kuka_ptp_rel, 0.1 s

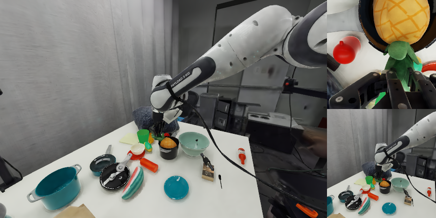R joints -8 51 0 -76 1 133 -7, 766 -102 92, 11 0 -99, 2 100 0, 18. Camera 428 357 457, 51 -80 -33, -84 -53 -1

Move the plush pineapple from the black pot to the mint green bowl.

PTP_REL {A1 0.02, A2 0.01, A3 -0.06, A4 0.06, A5 0.06, A6 -0.05, A7 -0.05}
GRIP(0.2)
